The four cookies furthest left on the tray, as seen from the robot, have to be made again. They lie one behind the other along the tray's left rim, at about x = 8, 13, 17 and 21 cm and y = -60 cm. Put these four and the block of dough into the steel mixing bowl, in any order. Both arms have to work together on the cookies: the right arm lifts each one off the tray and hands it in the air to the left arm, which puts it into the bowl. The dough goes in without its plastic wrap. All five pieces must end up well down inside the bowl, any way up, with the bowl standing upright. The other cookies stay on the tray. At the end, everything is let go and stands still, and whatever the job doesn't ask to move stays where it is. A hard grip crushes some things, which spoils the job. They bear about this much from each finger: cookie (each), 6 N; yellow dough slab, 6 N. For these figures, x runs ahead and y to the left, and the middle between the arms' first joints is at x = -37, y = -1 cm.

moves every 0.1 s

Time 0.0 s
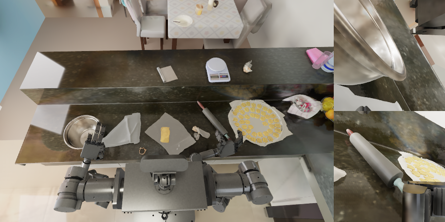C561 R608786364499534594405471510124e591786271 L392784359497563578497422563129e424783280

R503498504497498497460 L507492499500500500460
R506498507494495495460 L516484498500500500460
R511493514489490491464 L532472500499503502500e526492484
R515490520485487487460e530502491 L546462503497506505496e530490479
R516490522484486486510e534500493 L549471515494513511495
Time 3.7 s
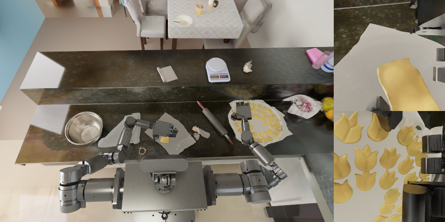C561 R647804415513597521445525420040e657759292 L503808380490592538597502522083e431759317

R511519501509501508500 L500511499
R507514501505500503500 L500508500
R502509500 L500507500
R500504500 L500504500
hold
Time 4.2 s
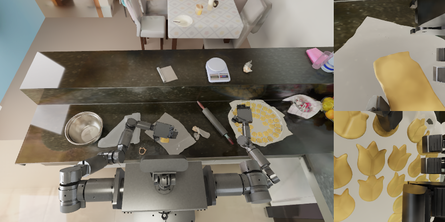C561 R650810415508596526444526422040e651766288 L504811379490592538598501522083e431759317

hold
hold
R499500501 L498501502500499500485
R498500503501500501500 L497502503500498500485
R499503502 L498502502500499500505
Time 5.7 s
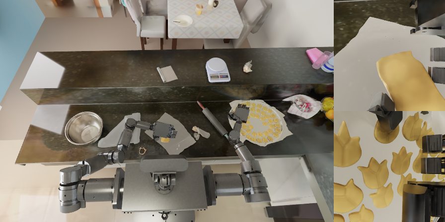C561 R648810417515596524422527444040e634775294 L503812380490592538597501523066e431759317

R500490500
R502493492500499501500
R503497484500497501500
R504499478500497500500
R505498476499497499500
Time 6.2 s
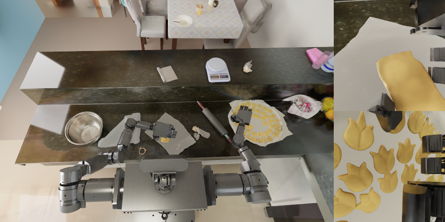C561 R651807410514596524424526441040e639774287 L503812380490592538597501523066e431759317

R505499477499497500500
R504500480500497500500
R502503489
R501506497
R500504500
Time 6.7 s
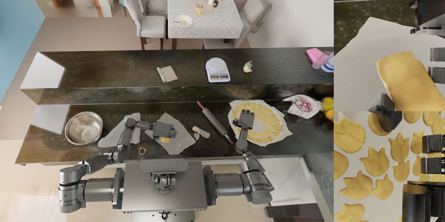C561 R653809403514596524426527439040e643773279 L503812380490592538597501523066e431759317

hold
hold
hold
R499503501 L500501500500500500487
R499505501 L500502500500500500487
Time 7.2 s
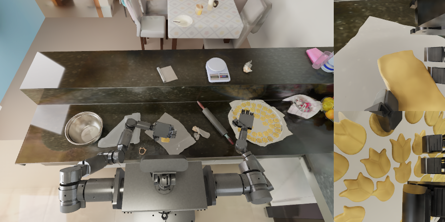C561 R652810403514596524426527439040e643773279 L503812380490592538597501523055e431759317

R500505500 L500502500500500500507
R500505500
R500505500
R500503500 L500500500500500500505
R500502505500494500500
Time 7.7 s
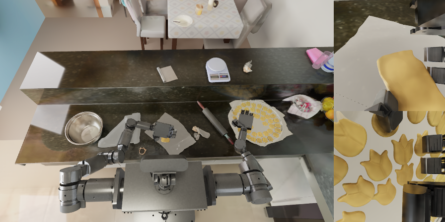C561 R652811404513596525427527437039e642773280 L504812380490592538597501523054e431759317

R500501511500488501500
R501500511500488499500
R501500511500488498500
R501498506500493499500
R502496501
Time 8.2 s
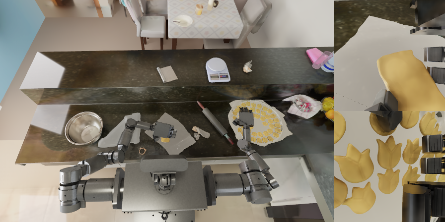C561 R652811409508596528439527426040e649768282 L504812380490592538597501523055e431759317

R501493500
R500490500
R498494496495500498500
R495499493489501495500
R492500491487501496500
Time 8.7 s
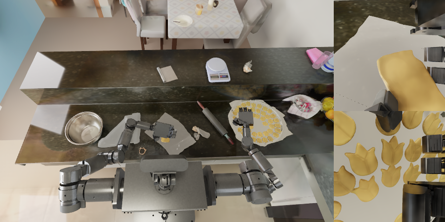C561 R651809406515598516440522423040e653764283 L504812380490592538597501523055e431759317

R492501490486501496500
R494500491487501495500
R495499492488501495500
R498502496493501497500
R499505500
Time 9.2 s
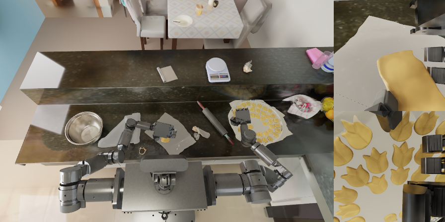C561 R648809403524597498440513421040e661753291 L504812380490592538597501523055e431759317

R500504500
hold
hold
hold
R500503499500504501500 L500498500
R500505498499508501500 L499496500
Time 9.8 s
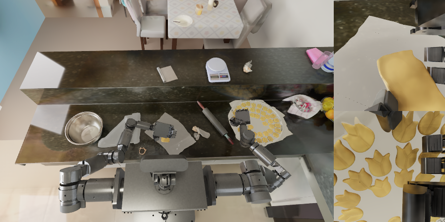C561 R648811402523597497437512423040e660755292 L503812380490592538597501524055e431759317

R499505499499505500500 L500494500
R499504501 L501492500
R500504500 L500486500
R500504500 L500481500
R500504500 L501481500
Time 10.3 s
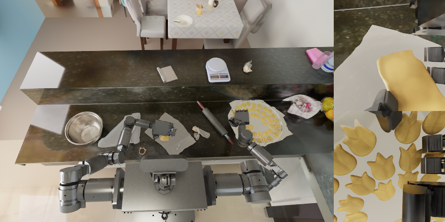C561 R648813402523597496435512425040e658758292 L502805381489592538597502524055e431759317

R500503500 L500481500
R499504499 L500489500
R499503499 L501497500
R500502499
hold
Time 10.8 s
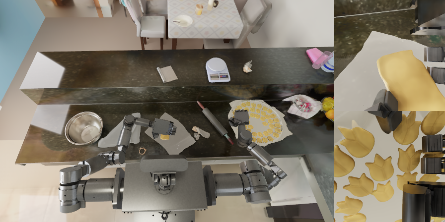C561 R648813403523597497435513425039e657758292 L502801381489592538597502524055e432759316

hold
hold
R501501501500500500495 L496494500500499500500
R501502501500500500495 L491488500
R500503500 L482474501500497500500
L474463501500495500500
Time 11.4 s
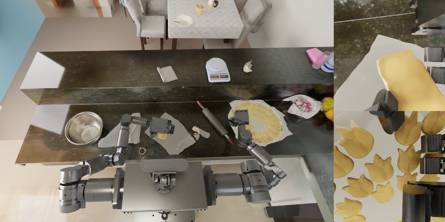C561 R648814403523597497435513425034e657758292 L497793380487592536596502528055e431761315

L465459502501494500500
L458458503500493501500
L452463503500492501500
L449467503501492500500
L446474503500491500500
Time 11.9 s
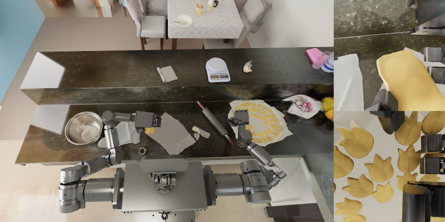C561 R648814403523597497435513425034e657758292 L472773381482593533591503542055e424764316

L443479503500491500500
L440484503500490501500
L440488503500490501500
L440492504500490500500
L439494504500490500500
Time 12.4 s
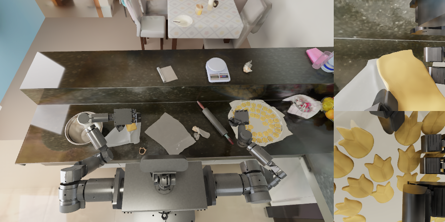C561 R648814403523597497435513425034e657758292 L439765381475593528581504558055e411765319

L438496503500490501500e454505502
L438497503499490501500e450505498
L438498503500490500500
L438498503500490500500
L439500503499489501500
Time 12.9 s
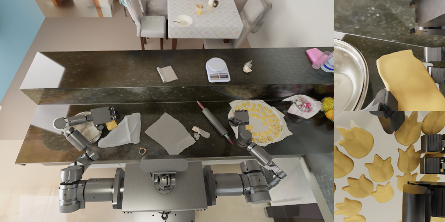C561 R648814403523597497435513425034e657758292 L406764382470593522568505573055e389765319

L438501503499489501500e453498488
L438503502499490500500e451498484
L438504502500490501500
L442504502500490501500
L445504502499491500500
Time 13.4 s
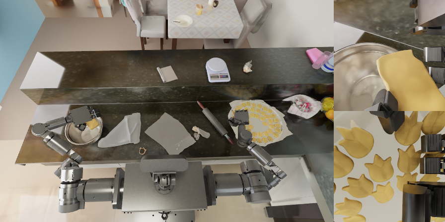C561 R648814403523597497435513425034e657758292 L373765382466593515553506584055e370763313

L455504502499493500500e472492488
L465503502499494500500e476494487
L478502501499496500500
L487501500500497500500
L494500500
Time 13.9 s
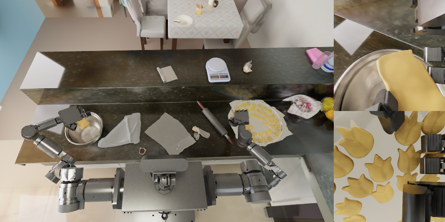C561 R648814403523597497435513425034e657758292 L359766382465593511546507589055e361761308

hold
hold
hold
R500501499500500500493 L499510499
R500502500500500500493 L499521498
L499531497
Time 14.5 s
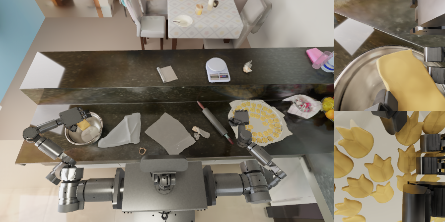C561 R648814403523597497435513425027e657759292 L358772382464593512546506589055e362763306

L498537497
L499540496
L499540496
L498540496
L498540497
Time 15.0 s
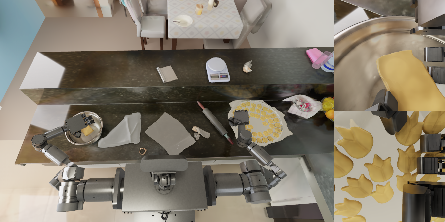C561 R648814403523597497435513425027e657759292 L357793381464593512545506589055e366770300

L499537497
L499533496
L500523497
L500514498
L500507499
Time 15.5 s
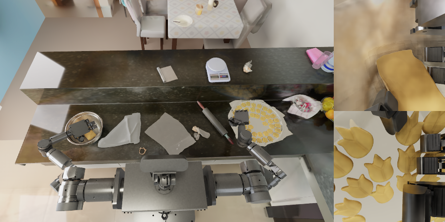C561 R648814403523597497435513425027e657759293 L357807379464593511546507589055e367772296

hold
hold
hold
R500501499497500501500 L500500500500500500525
R501501500495500503500 L500499500500500500525
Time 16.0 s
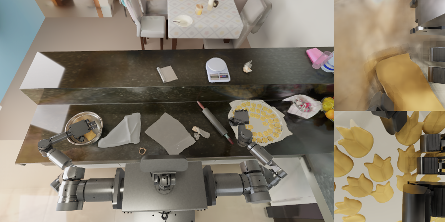C561 R648814403522597494435510425028e657758293 L357807379465593511546507589070e367772296

R501501500497500503500 L500498500500500500507
hold
L501489500
L501479500
L501461501
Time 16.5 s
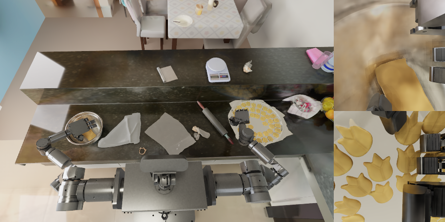C561 R649814404520598493435508425028e659756295 L357800379465593510545507589073e367771298

L502446500
L501439501
L502439501
L501454501
L500469501
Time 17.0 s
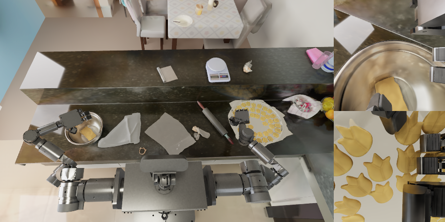C561 R649814404520598493435508425028e659756295 L358772379465593511545507589073e362764305

L500485500
L500496501e495498497
Le495499496
hold
hold
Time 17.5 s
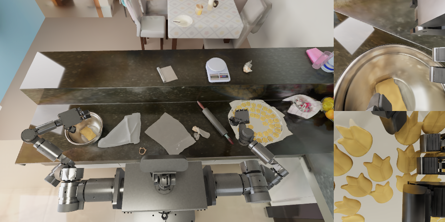C561 R649814404520598493435508425028e659756295 L358769380465593511545506589073e360763305

hold
R500499499
R499498499
R500498500
R500498500
R499497500
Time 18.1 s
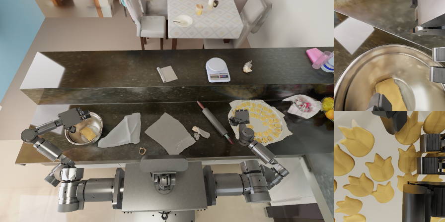C561 R648813403520598492435507425027e659755295 L358769380465593511545506589073e360763305

R500496500
R500493500
R500490500
R500487500
R500484500
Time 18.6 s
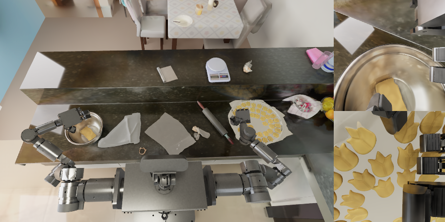C561 R648809402520598491435506425027e661752295 L358769380465593511545506589073e360763305

R501490500
R501498500
hold
hold
R500503501503497497516
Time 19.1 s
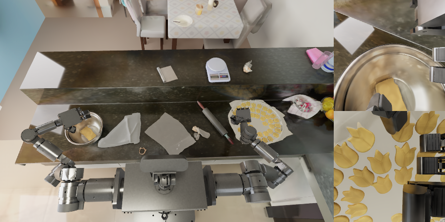C561 R648807403521598493435509424031e662751295 L358769380465593511545506589073e360763305

R500506503505494495516
R500507501503496497507
R501507500
R500504500
hold
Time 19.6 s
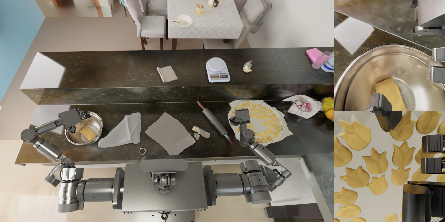C561 R649810403525597498439514422041e660754293 L358769380465593511545506589073e360763305

hold
hold
R500502500499500501500
R499505500
R499505500
R500504500
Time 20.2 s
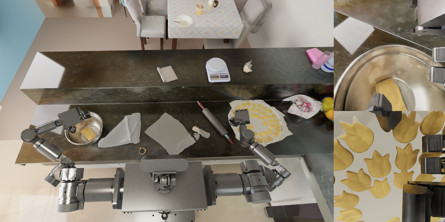C561 R648812403524597496439512422041e660755293 L358769380465593511545506589073e360763305

R500504500
R500504500
R500504499
R499503499
R499503499
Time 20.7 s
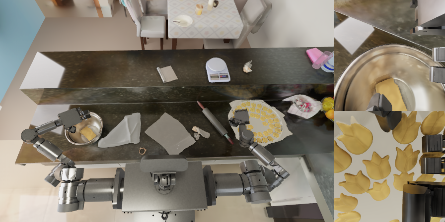C561 R648813403524597497439513422041e659756292 L358769380465593511545506589073e360763305

R500504499
R500502500
hold
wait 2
R501502500500500500493
R501503501500500500493
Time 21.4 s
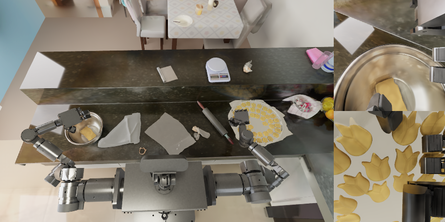C561 R648813404523597498439513422035e659756292 L358769380465593511545506589073e360763305

R500503500
hold
hold
hold
R500501499499500500492
R500502499499500500492
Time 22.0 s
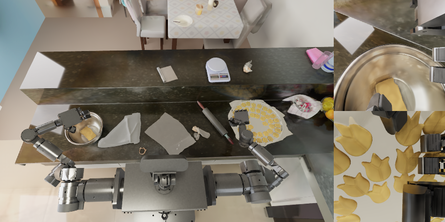C561 R648814404523597497439512422027e659756292 L358769380465593511545506589073e360763305

hold
hold
hold
hold
R500500500498500502500
R501500501495500503500
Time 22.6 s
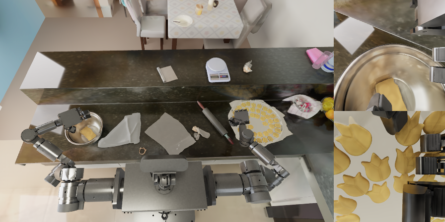C561 R648814404522597495439510421026e659755293 L358769380465593511545506589073e360763305

R501501500497500502500
R500500500
hold
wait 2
R500499499
R500498499
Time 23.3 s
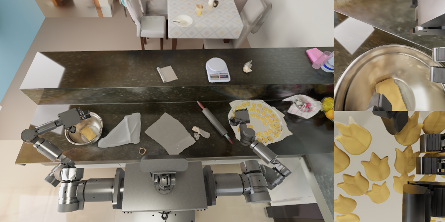C561 R648814404521598493439508421026e661753295 L358769380465593511545506589073e360763305

R500498500
R499498500
R499497500
R500496500
R500492500
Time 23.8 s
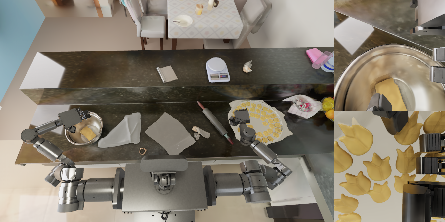C561 R648813403520598493439507421026e661752295 L358769380465593511545506589073e360763305

R500490500
R500487500
R500484500
R500490500
R501498500
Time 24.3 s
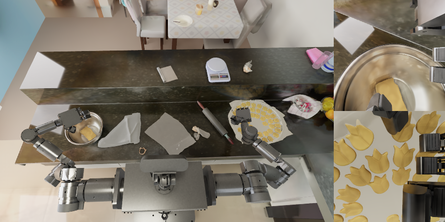C561 R648807403520598492439507421026e663748295 L358769380465593511545506589073e360763305

hold
hold
R502499503506502501518
R504499506512505502518
R506501506515506502507
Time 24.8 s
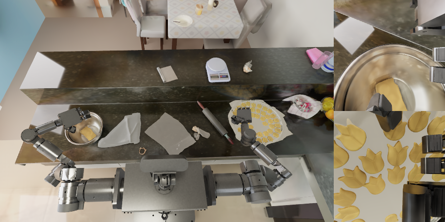C561 R649806405518598504435515426041e660755292 L358769380465593511545506589073e360763305

R508501508517507503500
R508501508516507502500
R506501506514506502500
R503503503508503501500
R501506500
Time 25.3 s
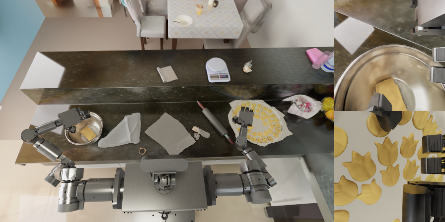C561 R652807408514596525427527437041e647770285 L358769380465593511545506589073e360763305

R501503500
hold
hold
hold
R499505500
R498509500500499501500
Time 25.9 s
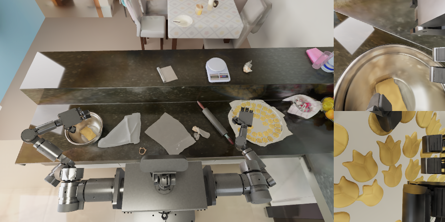C561 R652809408514596525427527437041e646770285 L358769380465593511545506589073e360763305

R498508500
R500506499
R500504500
R500503500
R498502496500496500500
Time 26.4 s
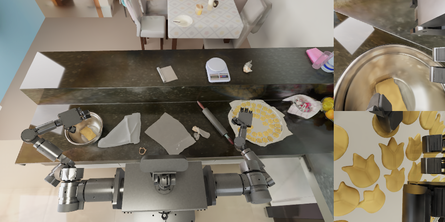C561 R652811408513596526428527436038e646771285 L358769380465593511545506589073e360763305

R495501493500491500500
R494501492499490499500
R494501492499491499500
R497499495500495500500
R500497498
